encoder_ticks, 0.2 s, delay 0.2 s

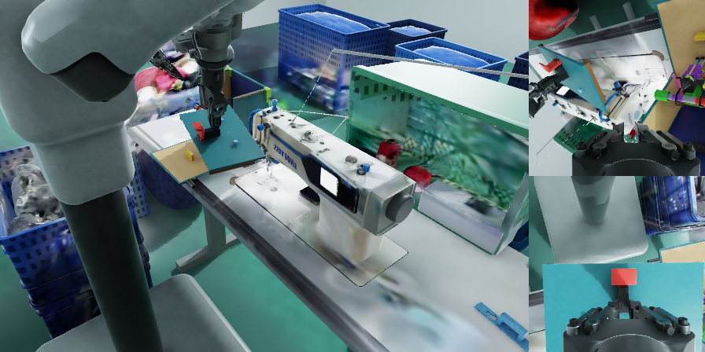R joints 65 58 -95 128 21 -6 -55, 288 -25 257, 3 14 -99, 20 97 15, 14. L joints -41 24 86 -133 83 -39 -15, 327 213 305, 45 -68 -58, 39 73 -56, 18. Camera -124 -763 711, 50 65 -58, 80 -61 0
2790,2707,963,3506,2289,1985,1422,14,1576,2326,3028,530,2989,1603,1879,18

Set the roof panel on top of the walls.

2777,2758,1026,3420,2368,1932,1397,0,1651,2309,2951,534,2882,1580,1869,17
